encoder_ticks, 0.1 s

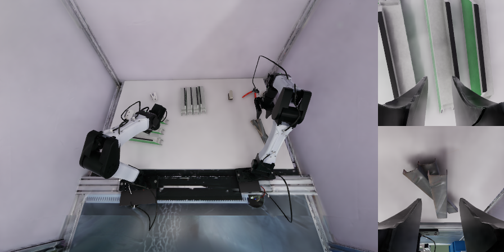R joints -19 122 97 -70 1 -16, 331 -432 73, -9 1 -100, -4 -100 -1, 48. L joints -27 86 52 -47 -49 -95, 295 276 106, 44 63 -65, 89 -38 23, 27. Camera -145 29 852, 49 -1 -87, -7 -100 -3
1832,3435,3150,1249,2060,1862,48,1746,3024,2638,1517,1485,971,27

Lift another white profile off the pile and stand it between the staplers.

1832,3435,3150,1249,2060,1862,50,1774,2988,2580,1416,1475,841,28
